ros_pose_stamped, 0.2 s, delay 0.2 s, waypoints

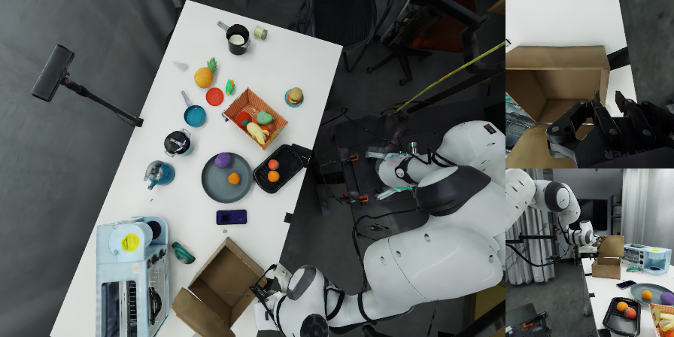R 710 369 152, 36 23 -90, -61 79 -3, 34. Camera 668 -52 886, -2 -10 -99, -98 18 0
pose: {position: {x: 0.7102, y: 0.3688, z: 0.1519}, orientation: {x: -0.316, y: 0.923, z: 0.054, w: 0.212}}
gripper: {position: 0.0344}

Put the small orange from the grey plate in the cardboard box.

pose: {position: {x: 0.7056, y: 0.3687, z: 0.1524}, orientation: {x: -0.319, y: 0.925, z: 0.056, w: 0.197}}
gripper: {position: 0.0337}
